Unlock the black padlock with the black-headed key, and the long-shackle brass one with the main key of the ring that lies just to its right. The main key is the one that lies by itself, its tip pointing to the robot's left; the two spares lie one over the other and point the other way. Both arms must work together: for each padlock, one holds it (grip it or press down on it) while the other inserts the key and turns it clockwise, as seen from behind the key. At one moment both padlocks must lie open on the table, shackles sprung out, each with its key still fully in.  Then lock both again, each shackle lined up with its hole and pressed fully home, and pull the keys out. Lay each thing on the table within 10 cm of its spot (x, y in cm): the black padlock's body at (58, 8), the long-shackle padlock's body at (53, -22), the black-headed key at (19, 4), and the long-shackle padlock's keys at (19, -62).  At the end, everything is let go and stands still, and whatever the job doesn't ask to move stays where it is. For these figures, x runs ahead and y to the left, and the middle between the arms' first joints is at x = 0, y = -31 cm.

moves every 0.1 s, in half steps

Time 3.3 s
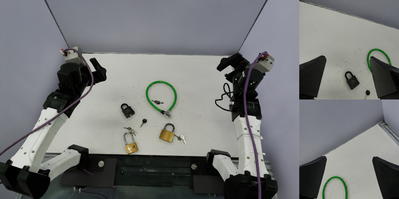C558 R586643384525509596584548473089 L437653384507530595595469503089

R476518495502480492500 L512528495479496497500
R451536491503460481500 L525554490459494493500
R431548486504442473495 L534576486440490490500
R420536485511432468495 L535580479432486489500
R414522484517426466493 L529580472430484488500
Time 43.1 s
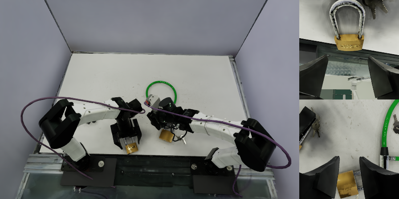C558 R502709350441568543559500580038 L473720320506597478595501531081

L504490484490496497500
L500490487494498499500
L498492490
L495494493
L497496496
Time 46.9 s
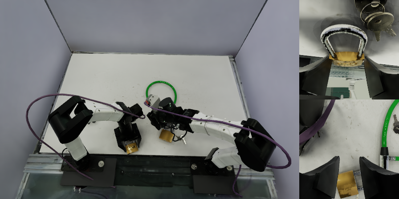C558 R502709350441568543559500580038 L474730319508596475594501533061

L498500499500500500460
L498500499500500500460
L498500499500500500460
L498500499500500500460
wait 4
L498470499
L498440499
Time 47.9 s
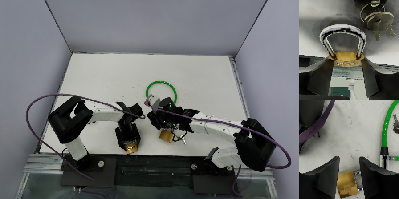C558 R502709350441568543559500580038 L474730319507596475594502533057

L498440499
L505422522499494497490
L511416546500488496490
L510426543498490495490
L506446561500484496490
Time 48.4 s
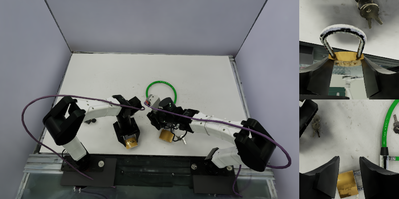C558 R502709350441568543559500580038 L474721324507597476592502538057

L498466568497482496490
L498474581497478496490
R471506495 L502482590498478495490
R443514490 L503486589498480495490
R417518488 L504486587498480495490
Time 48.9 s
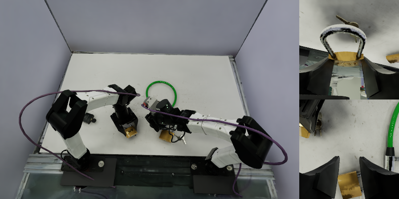C558 R499713348443572540558501582038 L472720339511597478585502553057

R424498500504502504500 L506484565498486495490
R420484512509508509505 L507484568500486496490
R416482516510510512505 L506484570498484495490
R401490511511508510500 L506486588498478495490
R421492506507506508500 L505486572500482496490
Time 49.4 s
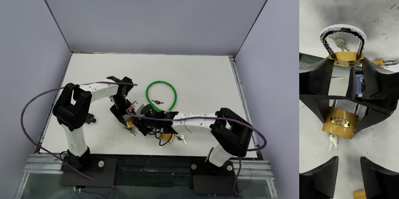C558 R484717345443572539557500582042 L471721353514597480578502562057

R423494507507508508500 L505484572500480496490
R420492509508510511500 L506482574497480496490
R403498508509508509500 L506484592498474495490
R422510504507506508500 L502488599498472495490
R452512507507506508500 L502488586498472495490
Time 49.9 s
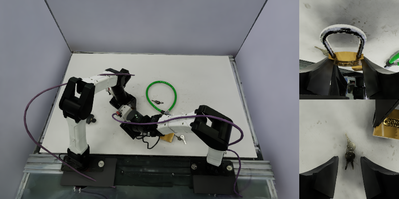C558 R471722343443572539557500582042 L471722368516597482569502572057

R479508516507508508500 L504486569497476496490
R482504518506508510500 L507486557498480495490
R488506516505506507500 L506484546498484495490
R492504512506506505500 L505492531496488494490
R497502510504506504500 L505496522496492494490
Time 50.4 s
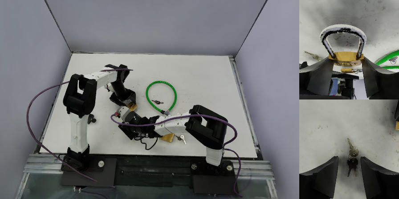C558 R468724344441570541558501582042 L470724376517597483562502578057

R498498508505506503500 L506500514498494495490
R502500510504506502500 L510500516499496493490
R503502508 L509500518501496494490
R505502509 L509504518502496492490
R504502506 L510506516501496494490
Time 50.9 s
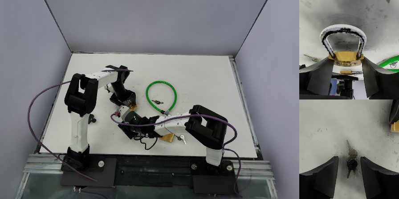C558 R468724344441569542559500581042 L470726376517597483562503579057

R503504504 L508502515502496492490
R504504502 L507498512499496493490
L506496510499496493490
L506494510499496493490
L506492510499496493490
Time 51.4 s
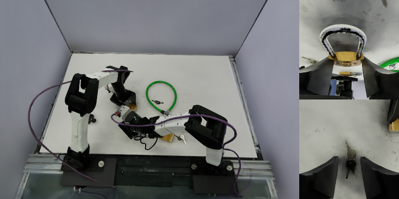C558 R469724345442569544560500580042 L470727377517597483562503579057

L506492510499496493490
L507492508499498493490
L507492508498498495490
L508490506
L508490506
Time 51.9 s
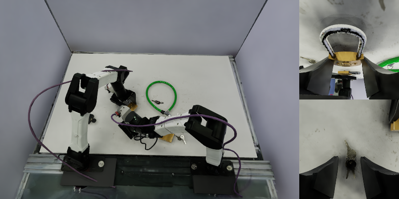C558 R469724345442569544560500580042 L471727378520597483560502580057

L504490504
L500494500
L499496497
L497498496
hold
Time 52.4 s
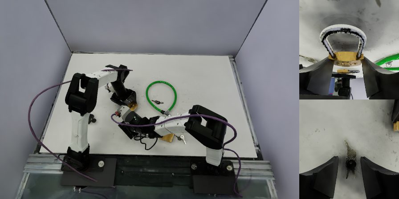C558 R469724345442569544560500580042 L471726378520596483560502580057

hold
hold
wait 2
R498504504500498500493
R496508507500496500493
R496512512500494500494
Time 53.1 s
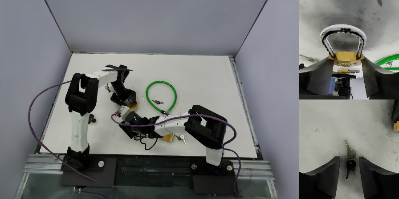C558 R469725345442569543560500580036 L471726378520596482560502580057

R495512511500494500500
R495510511501494503500
R492508507501494503500
R493504505501494503500
R494502504
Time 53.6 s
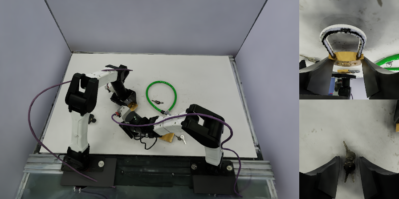C558 R468727346442569543559500581036 L471726378520596482560502580057

R496500504
R496498504
R496498504
R496498504
R497498505
R496498503
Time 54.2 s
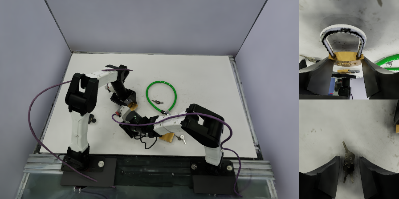C558 R468727346441569542558500581036 L471726378520596482560502580057

R497498501
hold
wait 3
R500502500
R500506500
R501510498499500497500
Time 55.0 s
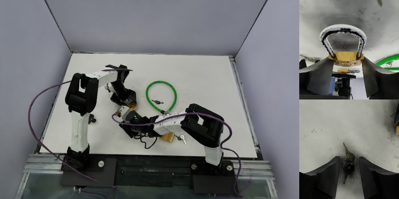C558 R468727346440569542557500582036 L471726378520596482560502580057

R503512499
R504510497
R504508497
R504508497
R505508498
R505508498
R505508498
R505508498
R505508498
R505508498
R505508498
R505506498
R505508498
R505506498
R505506498
R504506497499500497495
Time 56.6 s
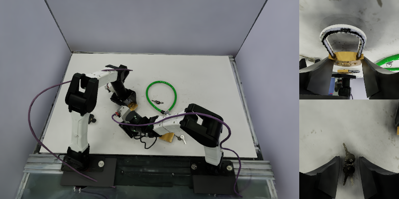C558 R468728347440569542557500582035 L471726378520596483560502580057

R504506497499500497495
R504506497499500497490
R506506496499500497490
R506506496497500496490
R506506496497500496490
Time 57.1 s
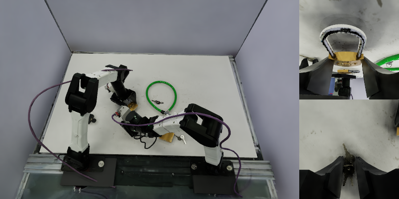C558 R467728347440568542557500582022 L471726378520596483560502580057

R506506496497500496490
R506506496497500496490
R506506496497500496495
R506506496497500496495
R506506496497500496495
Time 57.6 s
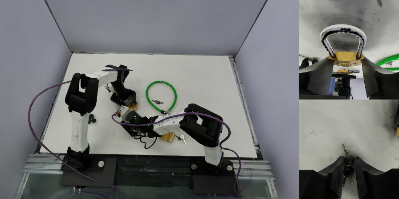C558 R467728347440568542557500582020 L471726378520596483560502580057

R506506496497500496505
R506506496
R506506496
R506506496
R504504497
R504504497
R504504497
R504490497
R504476497
R519466512500512500500
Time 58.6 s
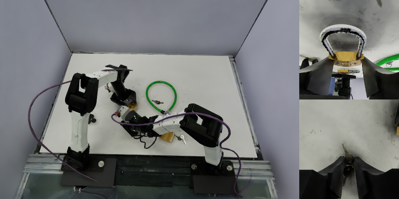C558 R468728347441570541557499582020 L471726378520596483560502580057

R535458524500524500500
R554456544503538504500
R566456564506552505500
R547454559511544510500
R549452564513548513500
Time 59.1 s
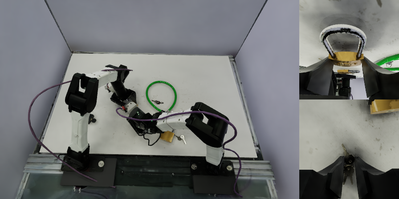C558 R479728351455576547571499570020 L471726378520596483560502580057

R547450568515550514500
R541448562517544515500
R538446568518544513500
R528446565519540516500
R522444564519538516500
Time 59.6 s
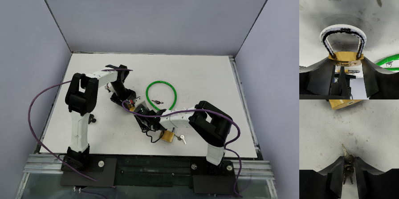C558 R488728357467577555584497554020 L471726378520596483560502580057

R518444563519536516500
R500442558520528514500
R485440553522520515500
R473440554522514515500
R462440555521512517500
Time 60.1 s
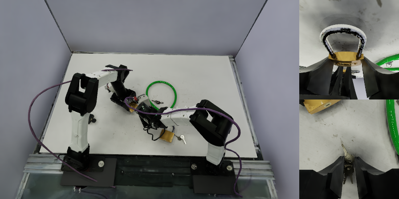C558 R492728360475577558589495545020 L471726378520596483560502580057

R454438557522510520500
R450438556521510521500
R454438553522508522500
R458438548522508522500
R459438547522508522500
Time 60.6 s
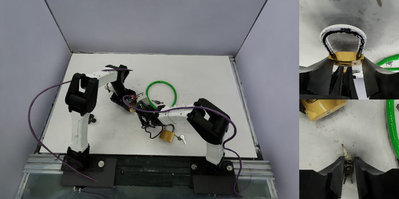C558 R491728362476578558589494545020 L471726378520596483560502580057

R460438545522508522500
R460438545522508522500
R460438545522508522500
R461442543521506521500
R465450534519506520500
R471460526515504519500
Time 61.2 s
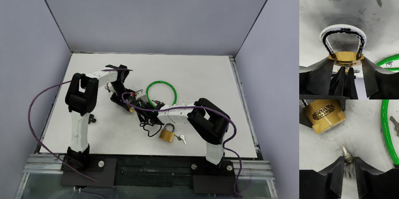C558 R488724366475573563591495541020 L471726378520596483560502580057

R480470517511502514500
R484476510505500512500
R489482504503498508500
R495486502
R496490498
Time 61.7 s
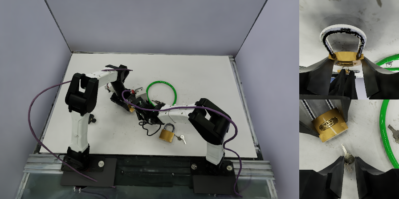C558 R486720368472569567592499540020 L471726378520596483560502580057

R499498497
R501504494
R501508494
R501508494
R501508494
R503508495
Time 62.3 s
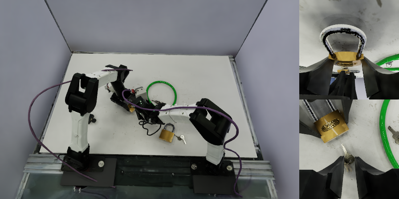C558 R485720368471569567591500541020 L471726378520596483560502580057

R503506495
R504506497
R504506497
R504506497
R504506497
R504506497
R503510499495502491500
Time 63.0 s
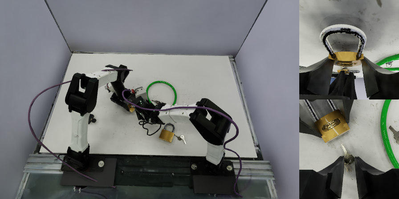C558 R485720368470569566591500541020 L471726378520596483560502580057

R499516502491504487500
R496514503491504487500
R490516506491506487500
R496526503490506484500
R496528503491506487500
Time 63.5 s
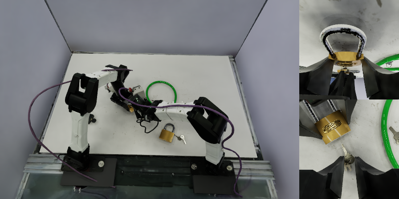C558 R484720369475573563591497541020 L471726378520596483560502580057

R496526503494506490500
R499520502496506494500
R497516501498504495500
R496512503
R496512504
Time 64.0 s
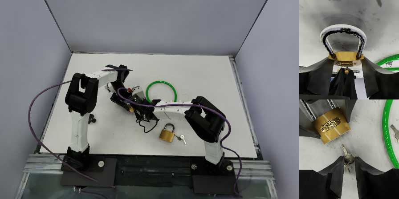C558 R484722369477575562591495540020 L471726378520596483560502580057

R496510504
R496510503
R501506503
hold
R503498504
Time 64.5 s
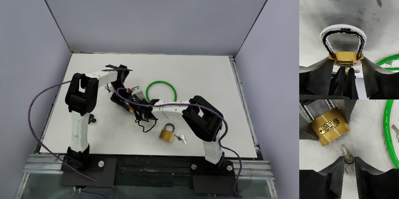C558 R484723369479576562592494539020 L471726378520596483560502580057

hold
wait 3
R497498496
R496496496
R496496496
R496496496
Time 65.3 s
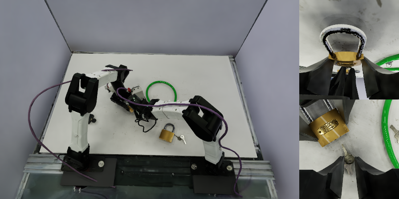C558 R484723370480576562592494538020 L471726378520596483560502580057

R496496496
R496498496
R496498496
R497498496
hold
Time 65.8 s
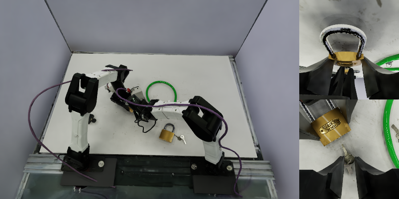C558 R484723369479576562592493539020 L471726378520596483560502580057

hold
hold
hold
R500498500
R500496500
hold
hold
R499496502
R499496502
R499496502
R499496502
R499496502
R499496502
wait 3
L514500489500506500490
L529500478500510500490
L543500468500516500490
L553500461500520500490
L540500469500516500490
L522500482500508500490
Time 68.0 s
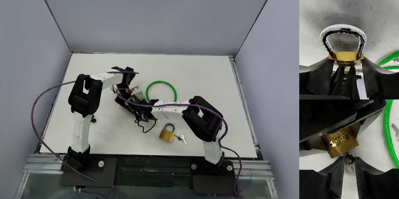C558 R484723369480576562592493539020 L477727373518597481567502574057

L508500493
R496496503 L504498496
R497496501 L504498496
R497496501 L504498496
R497496501 L504498496
R496496503 L504498496
R496496503 L503498495
R497496501 L502498496
R497496501
R497498501
R496496503
R497498501
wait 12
R496496504
R492494507
R490494506
R492494507
R492494507
R492494507
R492494507
R492494507
R492494507
R493496505
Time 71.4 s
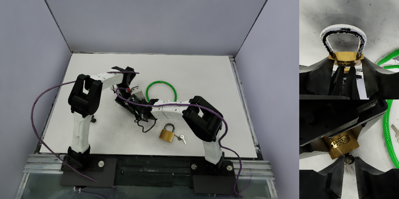C558 R484722369480576562592493539020 L477726373518597482567501574057

R493498505 L502504496
R493500505 L502506496
R493500505 L501506498
R491502505 L501506498
R491502505 L501506498
R491502505 L501506498
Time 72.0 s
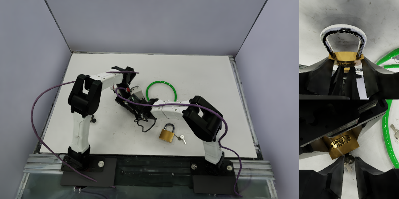C558 R484722369480576561592492539020 L478726373519596482567501574057

R493502505491500513500 L501506498
R494502504480500523500 L501506498
R492502503468500533500 L502506496
R494500499460500540500 L504504497
R494498495456500543500 L504502493
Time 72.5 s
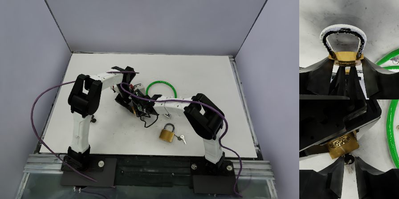C558 R484723371472581551592508539020 L477726375518597484566500575057

R494496490455500545500 L504502488
R493494488455500545500 L504500487495502497490
R492494485455500545500 L504500487495502497490
R492494485455500545500 L503500486495502497490
R489496486455502545500 L500502487
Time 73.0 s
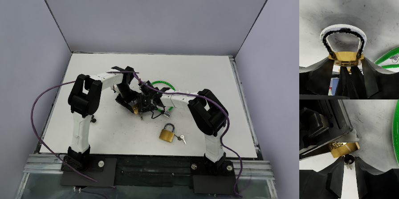C558 R485723371455583531588535533020 L478726375520597483566499575057

R487498487455502547500 L498504490
R486498488454502549500 L496504489
R485496490465500539500 L496504494
R485494490477500529500 L496502494
R486492493488500519500 L498502495
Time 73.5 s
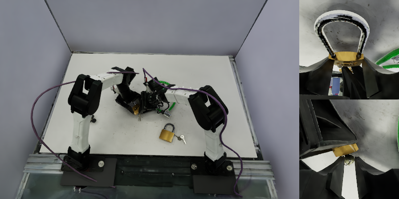C558 R485724370442580516581555523020 L478726374520596482566500575057

R486492493493500514500
R487492496495500515500
R487490496495502515500
R487490496495502515500
R487490496496502513500
R487490496496500513500
R487490496496500513500
R488490496496502513500
R488492496496502513500
R488490496496502513500
R490492493496500513500
R494496490496502513500
R495496488496502513508
